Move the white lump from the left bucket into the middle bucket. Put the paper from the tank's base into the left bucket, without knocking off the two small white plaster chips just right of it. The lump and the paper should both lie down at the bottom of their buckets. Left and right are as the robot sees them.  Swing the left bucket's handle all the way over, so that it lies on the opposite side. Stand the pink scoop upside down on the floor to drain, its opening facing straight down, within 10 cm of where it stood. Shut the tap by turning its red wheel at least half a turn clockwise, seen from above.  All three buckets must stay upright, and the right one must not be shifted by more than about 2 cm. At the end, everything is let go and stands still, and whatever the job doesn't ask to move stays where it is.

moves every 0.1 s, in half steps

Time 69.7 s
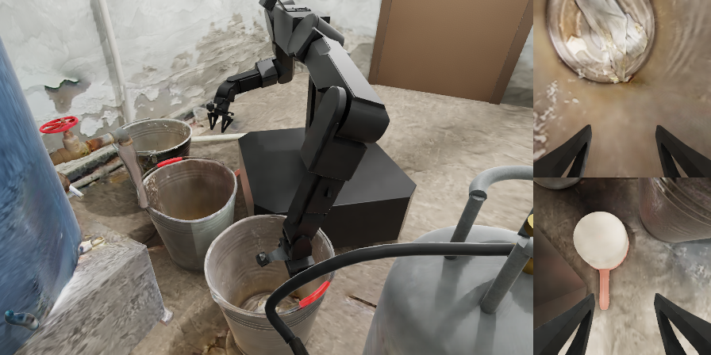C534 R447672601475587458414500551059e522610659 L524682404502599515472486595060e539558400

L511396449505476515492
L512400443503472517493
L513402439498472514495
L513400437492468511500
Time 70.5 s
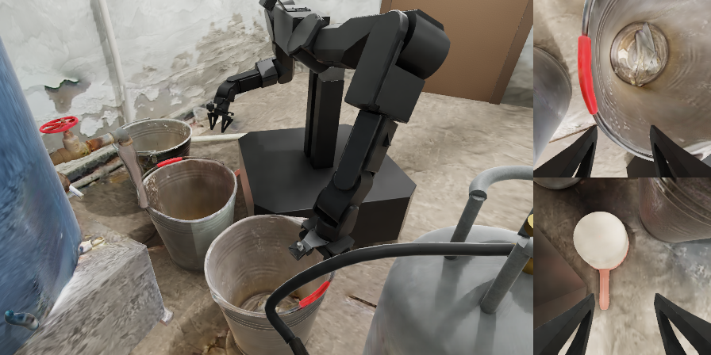C534 R447672601475587458414500551059e522610659 L533647381486599505438487577051e558529404

L493468495499492506500
L489486504
L490492508
L490492508
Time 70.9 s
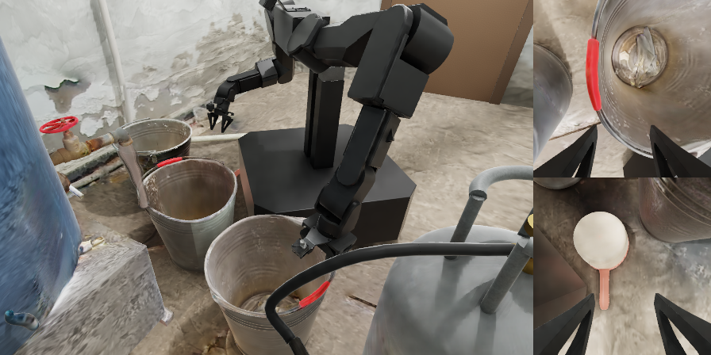C534 R447672601475587458414500551059e522610659 L533645380485599504435487575051e560527405

L491492506
L495494503
L500496500
hold
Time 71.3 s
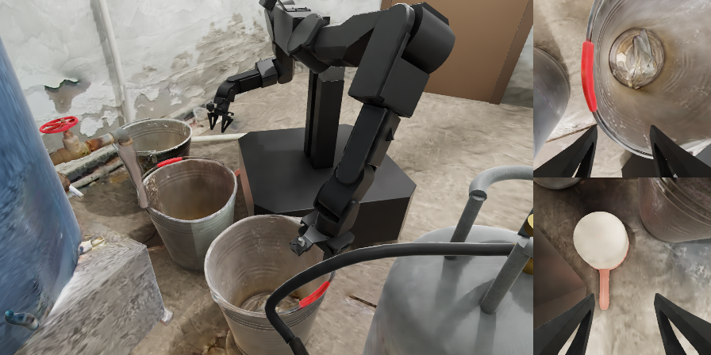C534 R447672601475587458414500551059e522610659 L532644381484599505435486575051e560527405

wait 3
L503508482
L502518466
L505532436
L509546428
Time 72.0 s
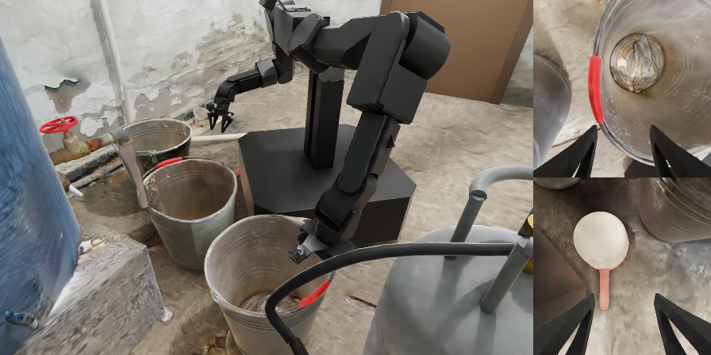C534 R447672601475587458414500551059e522610659 L531645377482598506437484576051e559530404

L509546428496494497500
L506550446494494497500
L501558470494496497500
L497560491498498498492
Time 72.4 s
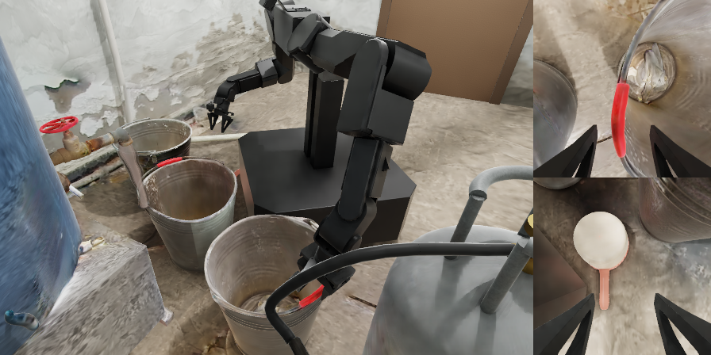C534 R447672601475587458414500551059e522610659 L530656368481598503435485575049e551541401

L500554500501500496492
L507538495
L514530492
L517520495
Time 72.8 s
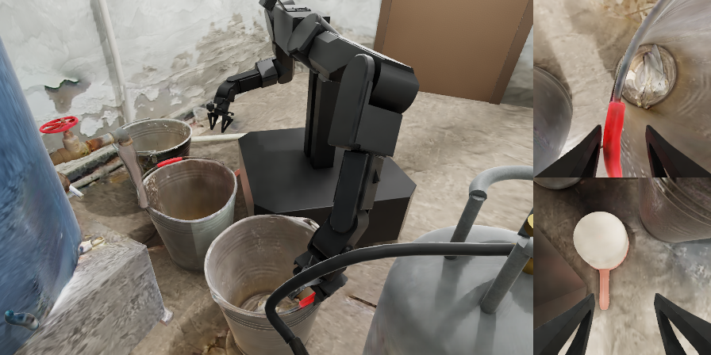C534 R447672601475587458414500551059e522610659 L527662368480598504436484575042e547546400

L517514497
L517510497501500496469
L517510497501500496469
L514510499501498496483
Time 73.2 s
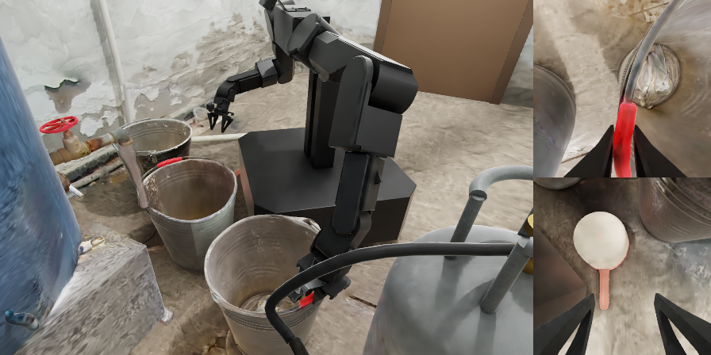C534 R447672601475587458414500551059e522610659 L529662367481598503435486575018e547547400

L507510505501498496494
L505510505501500496494
L503508505502500498494
L503498505502500498504
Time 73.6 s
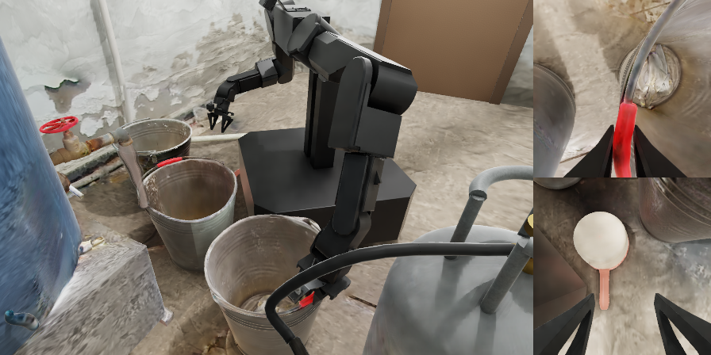C534 R447672601475587458414500551059e522610659 L529662367481598503435486574018e547547400

L505490505
L501470506501502494500
L498454510501502494500
L488434512500500498500
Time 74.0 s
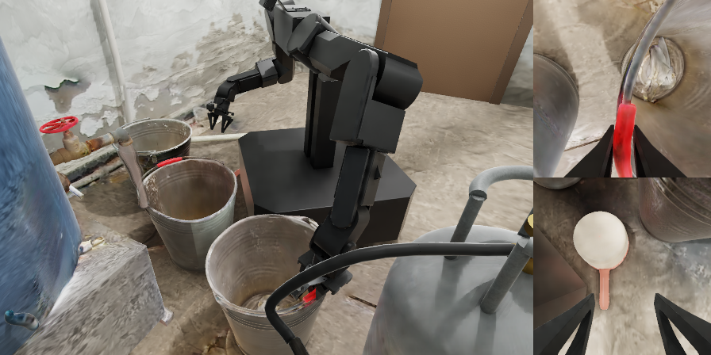C534 R447672601475587458414500551059e522610659 L531659368488599503434490574018e549543400

L481424513500502498500
L466416522500502500500
L459414527500502502500
L444412539502502502500e563452525
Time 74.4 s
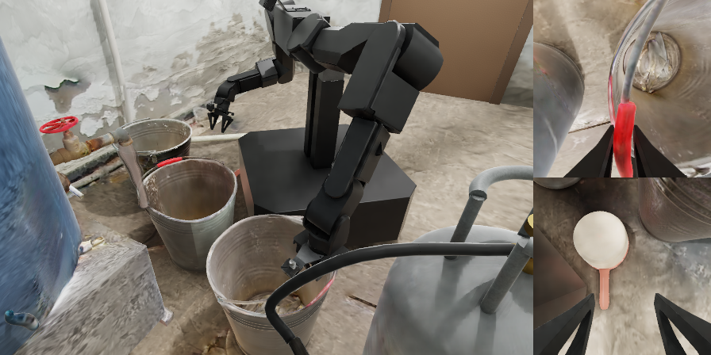C534 R447672601475587458414500551059e522610659 L530647371495600503432494573018e557533403

L437414548500502502500e559462525
L422420559501504506514
L415428568501506504507
L419444567502506502500
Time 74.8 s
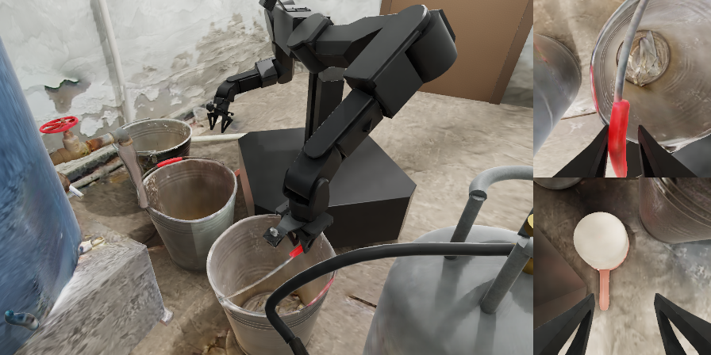C534 R447672600475587458414500551059e522610659 L521631380501600502429499571027e566527407

L427454566502508502500
L442466552502508502500
L438474552502506502500
L435478553498502498500
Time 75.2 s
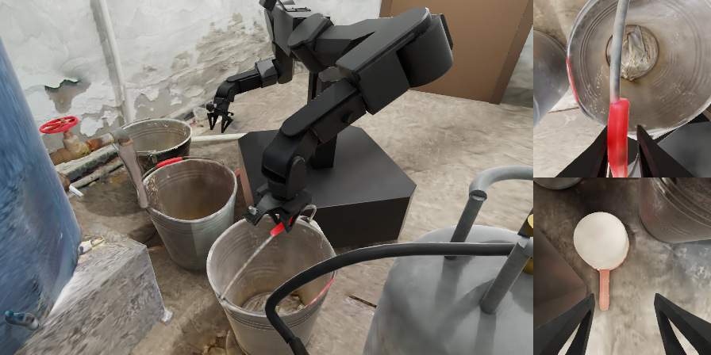C534 R447672600475587458414500551059e522610659 L514627388504600504429500570025e566527407

L433478555
L432488559502508502500
L439492554500502498500
L436496551
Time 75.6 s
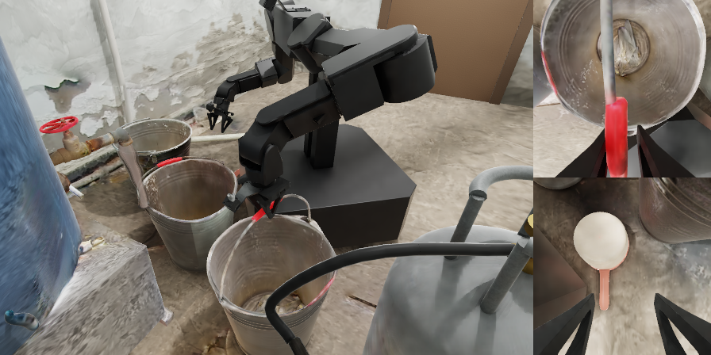C534 R447672600475587458414500551059e522610659 L503626400509599504428504570025e559534403

L435504553500506502500
L440508548498502498500
L443508544
L445514543500504502486
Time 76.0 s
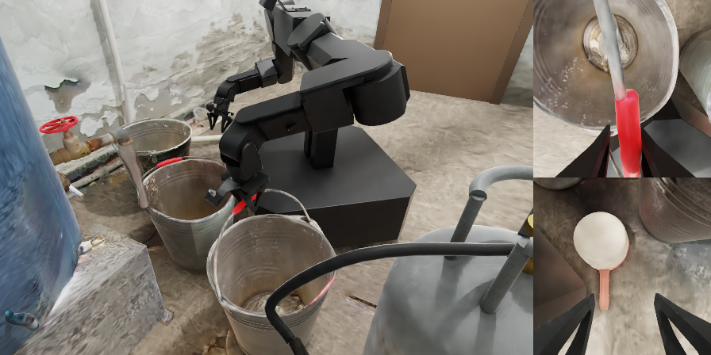C534 R447672600475587458414500551059e522610659 L494631410513599505429506570022e549544400

L448520539498500500486
L446522541500502500494
L448532541502504498500
L453540536500500498500
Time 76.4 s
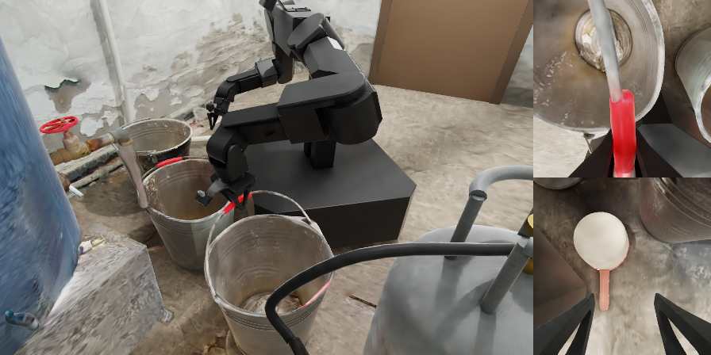C534 R447672600475587458414500551059e522610659 L487637418517598505428509569015e539553399

L459530523
L466536520500500500500
L470548517499498496507
L470560519499500494500
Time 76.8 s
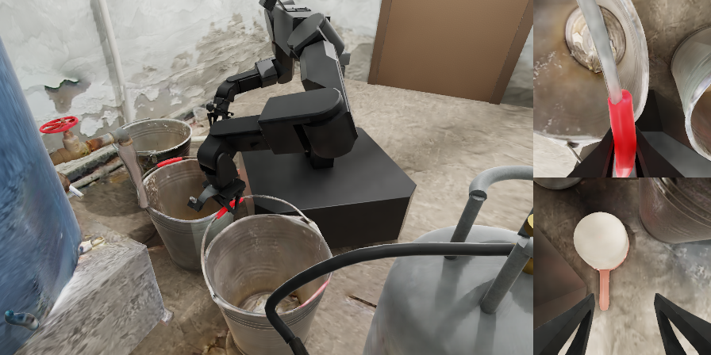C534 R447672600475587458414500551059e522610659 L481645423519598505428511569016e530561400

L477558514499500494500
L487546506
L489538502498498498500
L494526497
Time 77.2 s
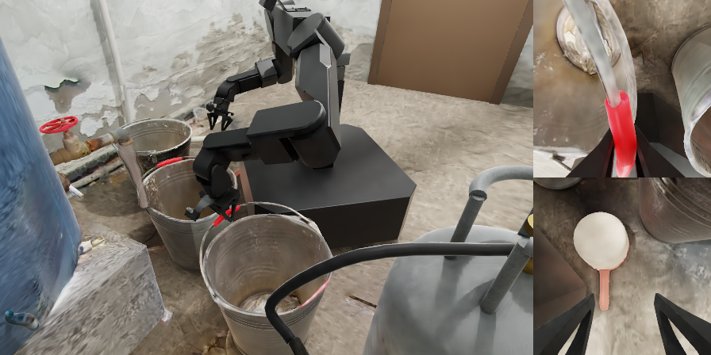C534 R447672600475587458414500551059e522610659 L478654425522597505428513569017e524568402

L495518495
L497508493
L497504493
L499502492500498500528
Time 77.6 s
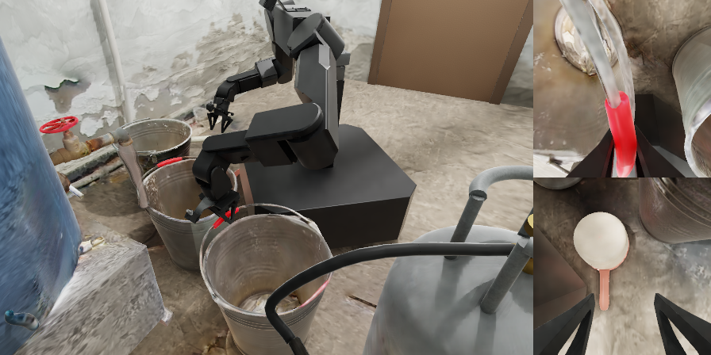C534 R447672600475587458414500551059e522610659 L478656426522597505429513569017e523569402

L499502492500498500528
L499502492498498498518
L501502494
L497500495
